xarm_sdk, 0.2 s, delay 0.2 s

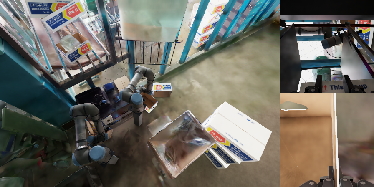R 91 -570 110, -34 4 -94, 18 98 -2, 6. L 212 9 414, -7 -99 -8, 0 8 -100, 36. Camera -371 214 2070, 27 -41 -87, -84 -54 0
right.set_servo_cartesian([91.0, -570.1, 109.7, -178.5, -19.7, 168.9])
right.set_gripper_position(62)
left.set_servo_cartesian([212.1, 9.3, 413.7, -94.9, -0.1, 176.2])
left.set_gripper_position(351)

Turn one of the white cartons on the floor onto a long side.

right.set_servo_cartesian([103.3, -575.7, 122.1, -175.9, -19.6, 160.4])
left.set_gripper_position(352)
